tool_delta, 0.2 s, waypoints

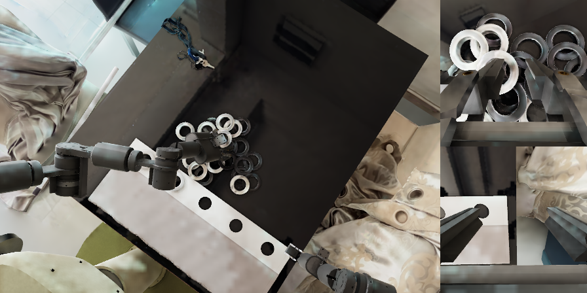R 250 1072 -137, 1 100 -1, 81 -1 -58, 78. L 21 1163 236, 46 86 24, 47 0 -88, 28. Camera 1202, 0 98 19, 100 0 0

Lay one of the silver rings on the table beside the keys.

R500500500 L498500503500500500502
